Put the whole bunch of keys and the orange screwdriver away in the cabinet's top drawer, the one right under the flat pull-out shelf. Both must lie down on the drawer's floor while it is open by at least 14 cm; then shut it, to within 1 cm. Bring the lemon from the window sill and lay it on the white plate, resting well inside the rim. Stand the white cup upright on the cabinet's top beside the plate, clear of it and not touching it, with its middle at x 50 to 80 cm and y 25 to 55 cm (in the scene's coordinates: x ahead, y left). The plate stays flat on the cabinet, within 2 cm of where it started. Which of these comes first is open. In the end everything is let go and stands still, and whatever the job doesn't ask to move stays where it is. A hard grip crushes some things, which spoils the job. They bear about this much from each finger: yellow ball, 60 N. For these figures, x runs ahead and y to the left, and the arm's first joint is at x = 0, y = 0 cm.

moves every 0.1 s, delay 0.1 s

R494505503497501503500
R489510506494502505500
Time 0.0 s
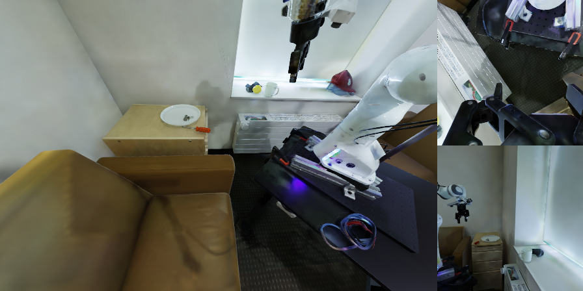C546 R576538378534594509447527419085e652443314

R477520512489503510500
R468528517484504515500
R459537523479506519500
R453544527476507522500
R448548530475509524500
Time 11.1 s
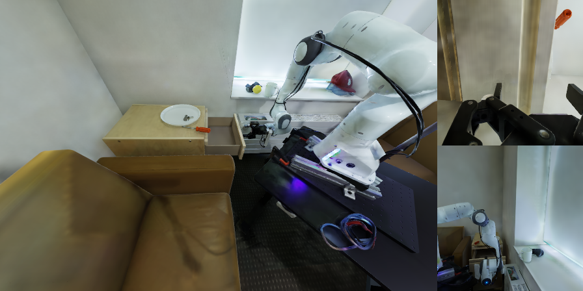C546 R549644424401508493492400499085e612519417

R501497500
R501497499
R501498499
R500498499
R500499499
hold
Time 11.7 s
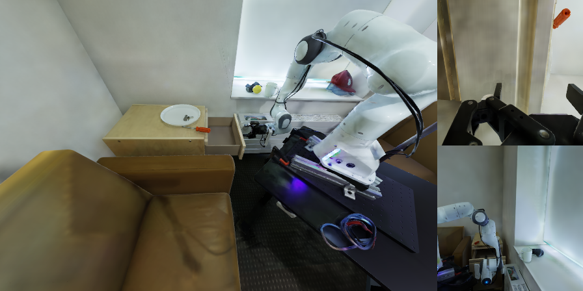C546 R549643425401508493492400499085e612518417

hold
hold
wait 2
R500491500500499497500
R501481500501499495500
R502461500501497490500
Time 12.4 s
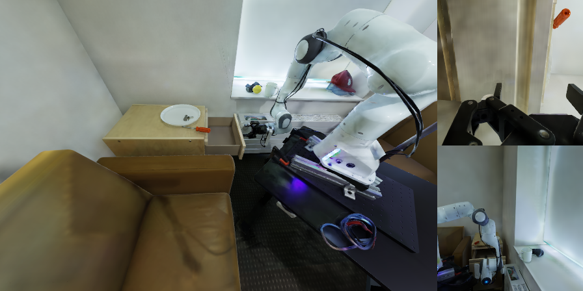C546 R549642425401510493490400499085e611512416

R502444499502496486500
R498426497503494481500
R494413494504493477500
R481412490506493474500
R470415487508493472500
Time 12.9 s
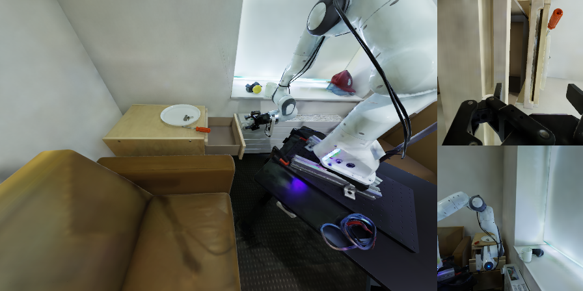C546 R549624427404527489473404496085e609490409

R456426483510495472500
R447436483512497473500
R439449484512498474500
R434459485512499475500
R429470489512499476500
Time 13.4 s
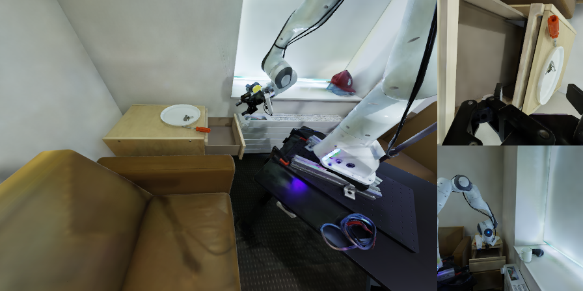C546 R532601423422561488441422480085e600457382

R424479492512500477500
R418489496512499477490
R416497498511498478490
R434504501508499484492
R438512503507499485491
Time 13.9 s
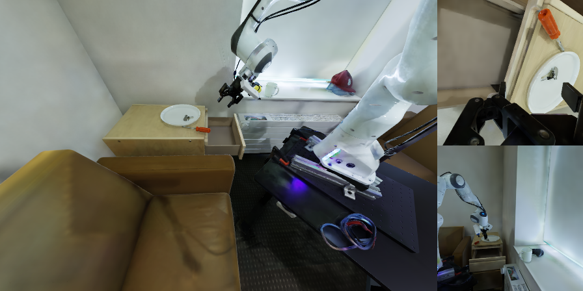C546 R507590418445584498421448467075e592452365

R453518505505500488491
R449520506506500486491
R454518504505500488500
R438519501508499484491
R424520498509498480491
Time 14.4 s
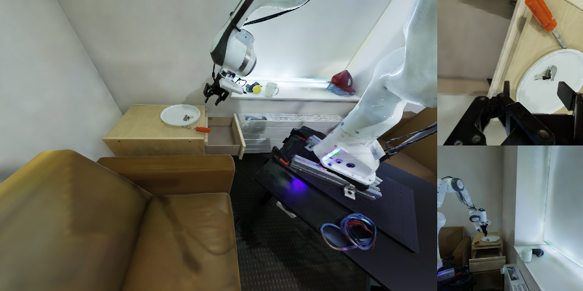C546 R490590419459591505414464463065e580459359

R415522498510497476485
R410524499511497475493
R420526503511497477490
R431526506511498479500
R450525508509498483495
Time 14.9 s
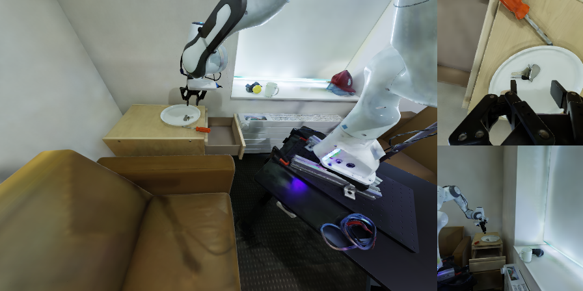C546 R461592416483597515410490458046e562476348

R464522507507498486500
R478519505505498490500
R487515502503498492500
R494513500501498494500
R498511499501498494500
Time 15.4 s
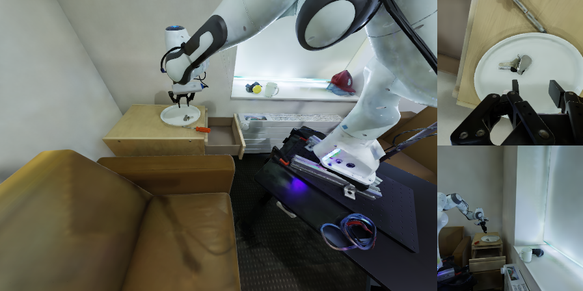C546 R451595418490597520409500458044e555490348

R500510498500499495500
R501510496500499495500
R499509496500499496500
R497506496500499497500
R497502498
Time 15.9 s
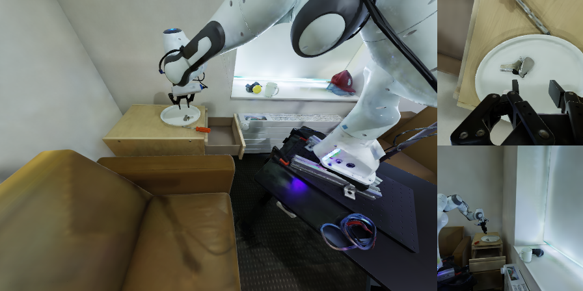C546 R452598418494598520410503457044e554493349

R498499499
R499497500
R501497500
R501498500
R502499499
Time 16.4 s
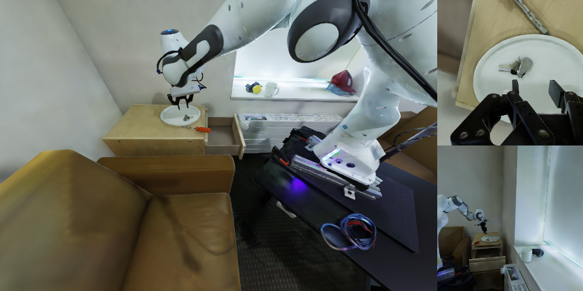C546 R451598418494598521410504457044e554495349

R502499498
R502499498
R502499498
R502499498
R502499498
R501506502500503500500
R500512506500507500500
R499525511500510500500
R496538517500511500500
R493546518501508501500
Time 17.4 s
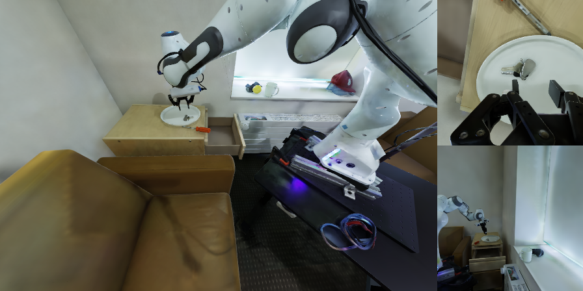C546 R452600419496598520407504463044e553497350

R490551517501504501500
R488546512
R486539509
R486530507
R486524506
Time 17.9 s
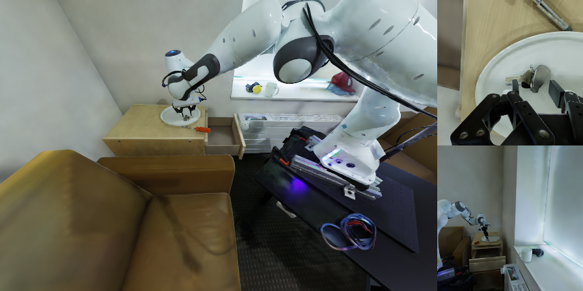C546 R453616424499598522405506469044e552510355

R487516504
R489511503
R491507501499500502460
R492506500499500502460
R493505500499500502460
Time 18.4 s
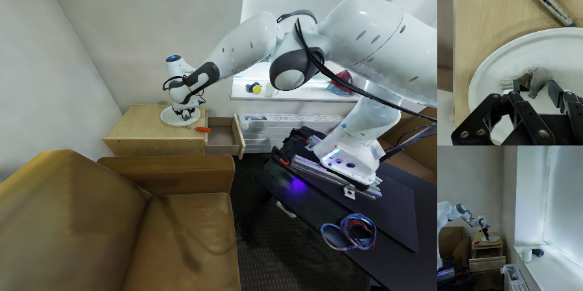C546 R452618425498598522405505469033e552514357

R494505499499499502467
R495506499499499501476
R497506499499499501479
R499496496500499500479
R502487493500500500479
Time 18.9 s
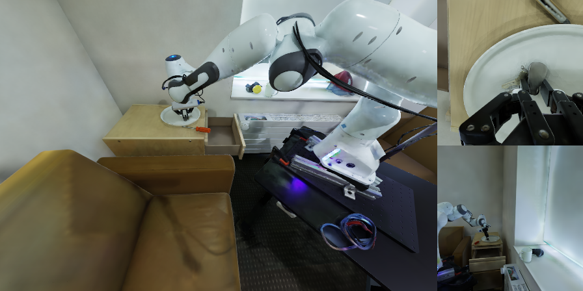C546 R450618425497598521405504469021e552515357

R504473489
R505458486
R508444484
R512434483
R517441484
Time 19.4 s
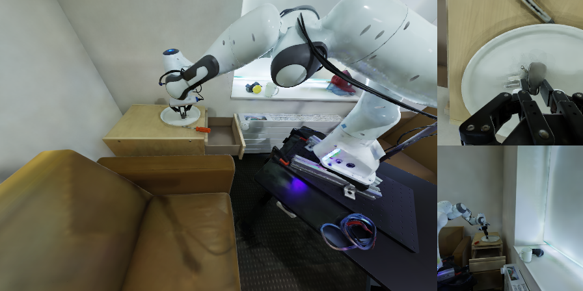C546 R447609422494597522405502468021e552510356

R520451486499501497490
R521468490500501497490
R521482493500500497490
R519490496501500497490
R517492497501500497490
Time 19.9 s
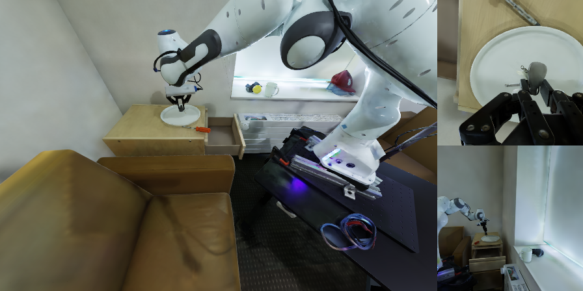C546 R448599420495598520405502469021e553500352

R515491497
R513489497
R513491498
R515497499
R517506502
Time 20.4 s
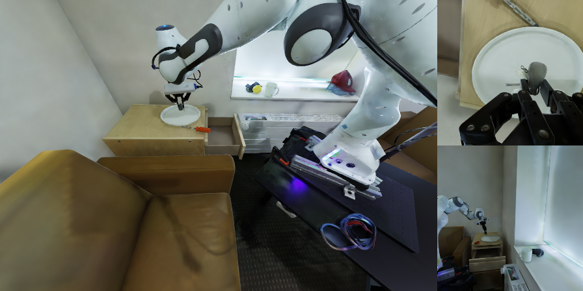C546 R448593418494597522405502468021e553497351

R517513504499501497490
R512514505
R505510504
R499504502
R495501501
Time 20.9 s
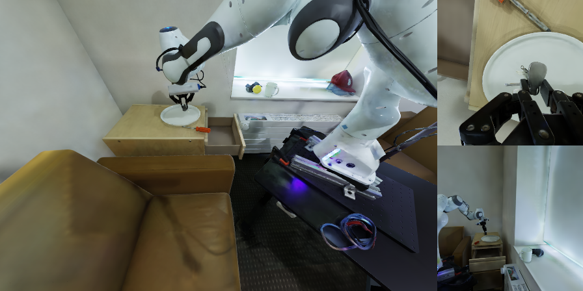C546 R453596419498598521405505469021e554494350

R494500500
R495500500
R495500500
R496500500
R496501500
R497501500
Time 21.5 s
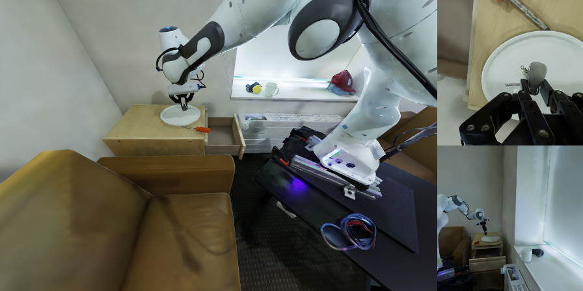C546 R453596419497598521405504468021e554494350

R498502500
R499503500
R499502501
R500502501
hold
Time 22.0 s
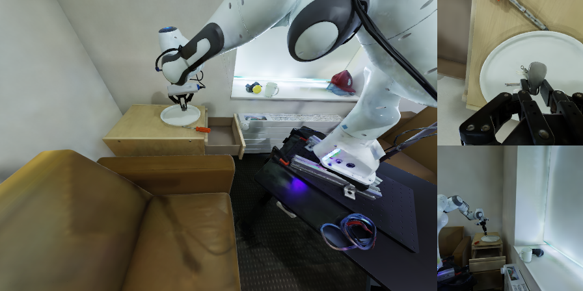C546 R452596419497598522405504468021e554495350

hold
hold
hold
hold
hold
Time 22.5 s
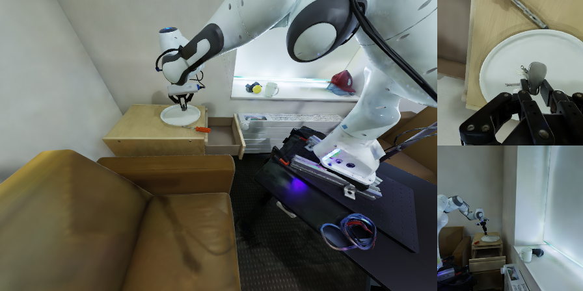C546 R452596419497598521405504468021e554495351

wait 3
R511501504499495500490
R520502508499490500490
R540505516498480499490
R556506521497473500490
R575507526496465500490
R588506527496459500490
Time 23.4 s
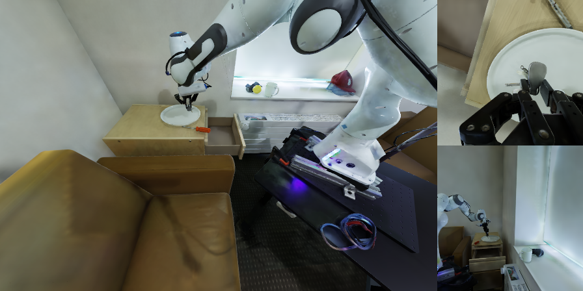C546 R462601428494598519415505448021e558489355

R597505525495455499490
R601504523495454499490
R597512519496454500490
R592520518497456500490
R577538512498463501490
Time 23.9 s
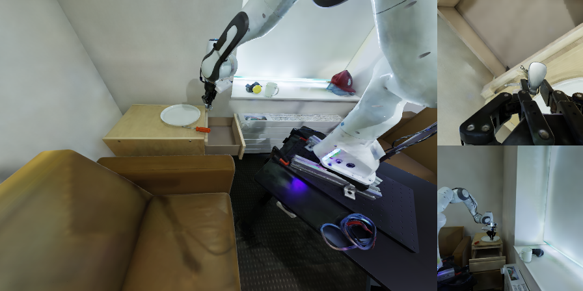C546 R494607442488599507455501411021e569477371

R562552508500469501490
R540566501501479501490
R523576497502486500490
R510584496503492500490
R502587497503495500490
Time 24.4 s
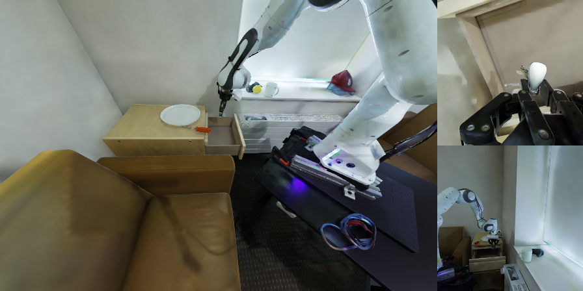C546 R511629444487599500479497402021e575483385

R498579501503497501490
R497570506503498501490
R498556509503498501490
R498544510503498501490
R498535509504498502490
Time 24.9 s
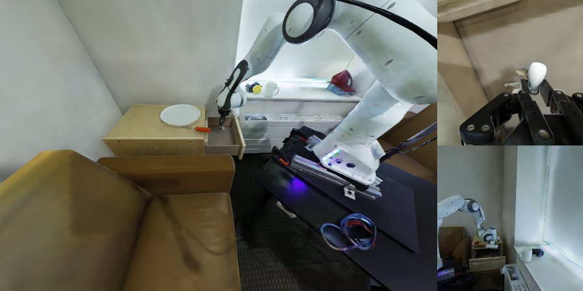C546 R511653442488599500480497402021e571501390

R498529507504498502490
R500520505503498501490
R501513505503498501490
R501508505503498501490
R502505504503498501490
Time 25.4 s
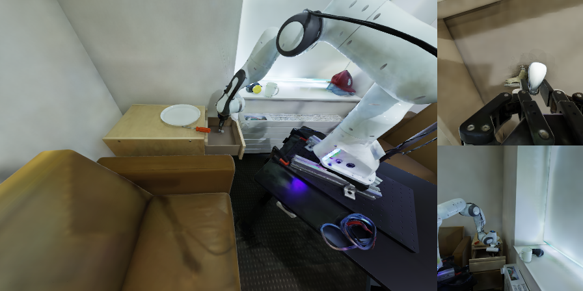C546 R510659443487599500480497402021e570508391

R503504503503498500490
R504504502503498500490
R504504502
R504504501
R504502500
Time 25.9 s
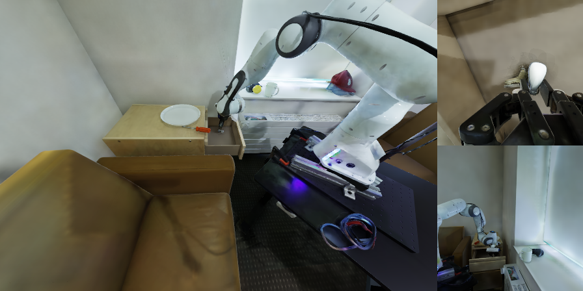C546 R509660444486599502481499402021e571509391

R503500500
R502498500
R502498500
R502498500
R502498500
R502498499
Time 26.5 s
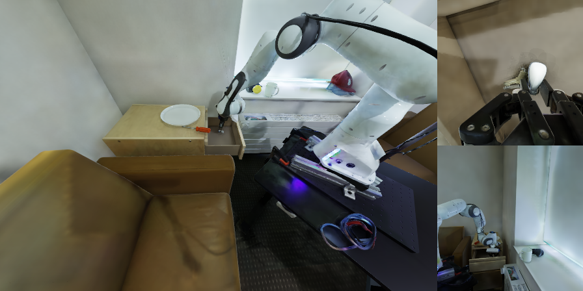C546 R510661445486599503482500402021e570510391

R501498499
R501498498
R501498498
R501498498
R500498499
R500497499
R500498499
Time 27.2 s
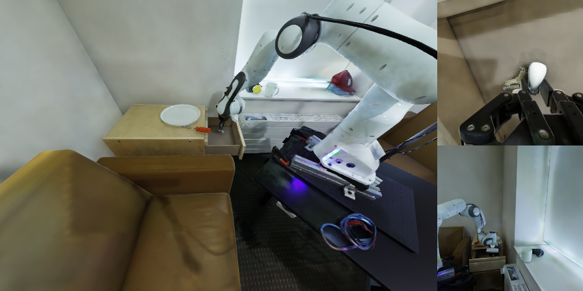C546 R510661444486599503482500402021e570509391

hold
hold
hold
hold
hold
R500500500500501500531
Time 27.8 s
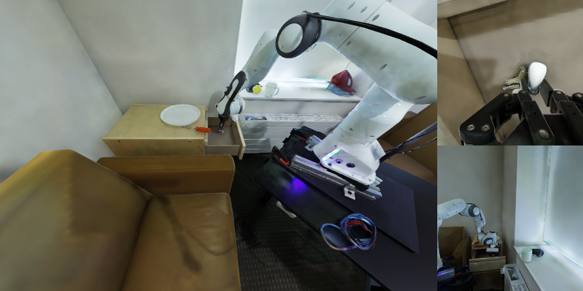C546 R510660444486599503482500402021e570509391

R500500500500501500531
R500500500500501500531
R500500500500501500522
R500490500500501500514
R500481500500500500506
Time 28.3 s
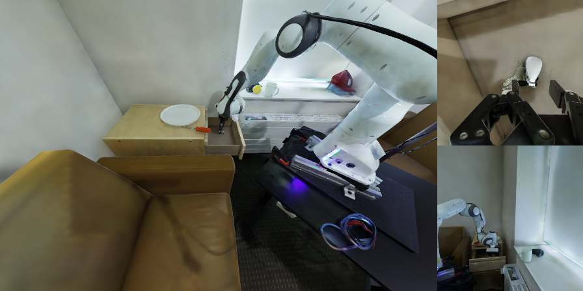C546 R510660444486599503482500402051e570507391

R500462499
R501448498
R502430496
R505418494
R504411487497500498500
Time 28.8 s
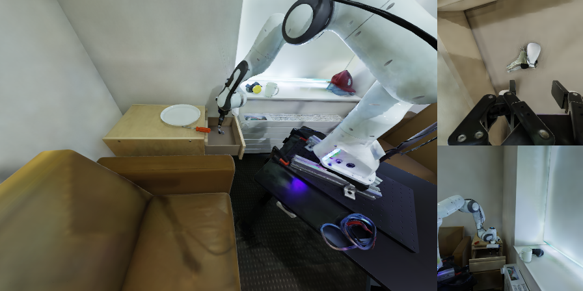C546 R508646446485599505481502402052e572497389

R504408481497500497500
R495415465497499496500
R488424451497499495500
R477445435497498494500
R470462427498498493500
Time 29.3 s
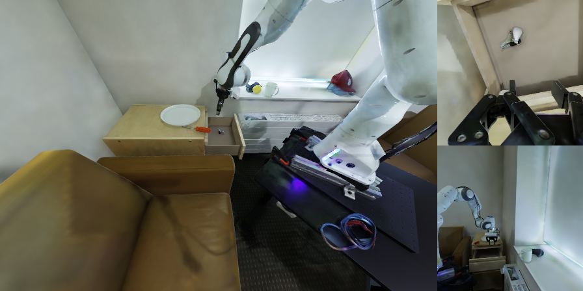C546 R504615438486599503481500402052e576474379

R465478424498498492505
R462487425499499492505
R462491431499499492506
R462492438499499492500
R466492451499499493500
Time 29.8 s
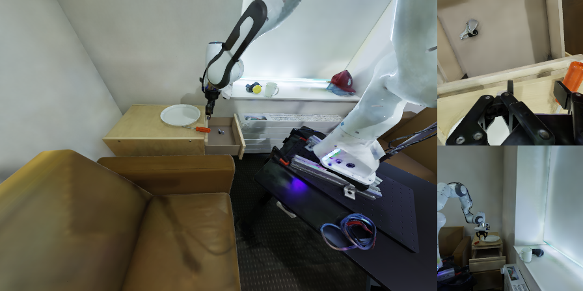C546 R489606405494600500482499402058e573467362

R469492462500499494500
R476496477500499496500
R482499488500499496500
R488502498500499497500
R491504504
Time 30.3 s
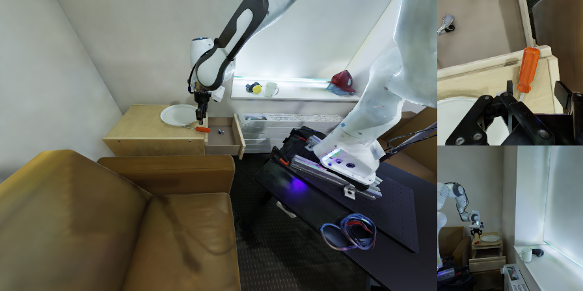C546 R481602392498600500482499402058e570467356

R492505506
R493506505
R493506504
R492505504
R492503504
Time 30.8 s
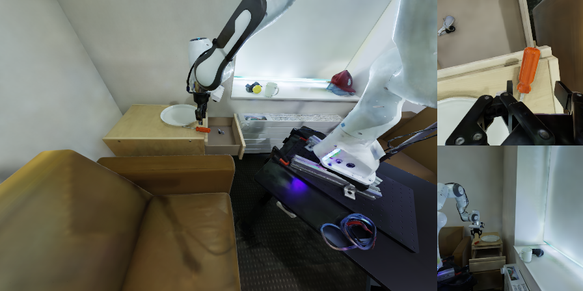C546 R481603393500600500483500401058e569468356

R494500503
R497499502
R500498501
R501498500
R502498500
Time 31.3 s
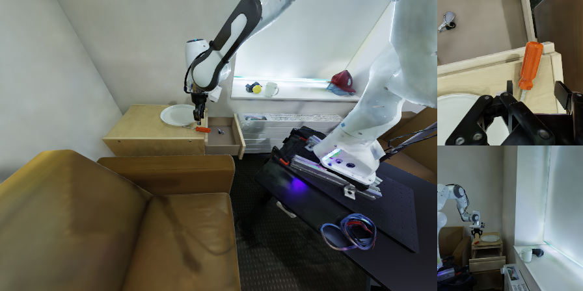C546 R479604394500600500483500401058e568470356

R502498499
R502498499
R502498498
R502498498
R502498498
R502498498
R501505497500504500500
R501512496500508500500
R501527495500510500500
R500542495500510500500
R498547496500507501500
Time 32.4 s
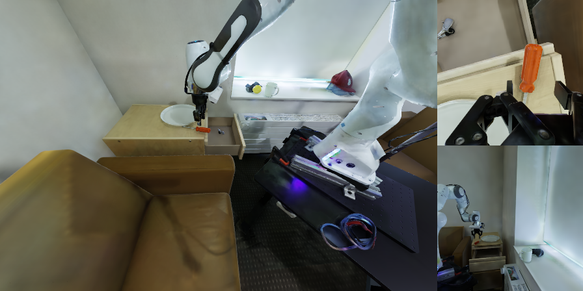C546 R480606394501600500477500403058e567471356

R494546498500505502500
R491539499500503503500
R489532501500502503500
R488521501500501504500
R487514502500501504500
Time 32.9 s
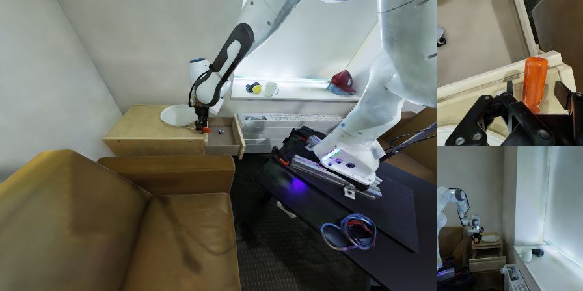C546 R482620392503600500473501404058e563477357

R488509502500501504460
R489506501500501503460
R489506501500501503460
R490506501499502503460
R492506500499502503462
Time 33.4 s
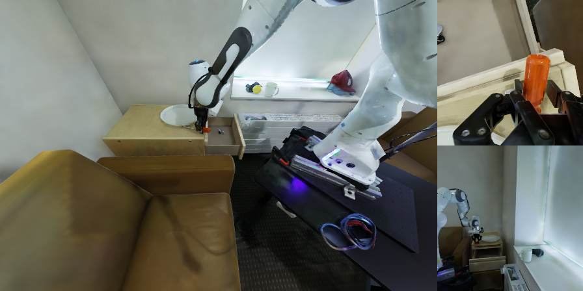C546 R481620393502600501473501404034e563478357

R494506500499501502470
R502499500500500501470
R508492500500499501470
R515484499
R521475499
